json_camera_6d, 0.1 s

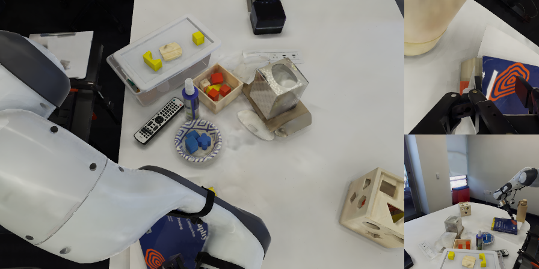R -86 344 623, -64 20 75, -36 -93 -5, 46. Camera 783, -1 -44 -90
{"arm": {"position": [-0.086, 0.344, 0.623], "rotation": [-0.684, 0.301, -0.665, -0.359, -0.932, -0.052], "gripper": 0.046}}

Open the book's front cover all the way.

{"arm": {"position": [-0.086, 0.350, 0.616], "rotation": [-0.655, 0.270, -0.706, -0.365, -0.931, -0.017], "gripper": 0.045}}
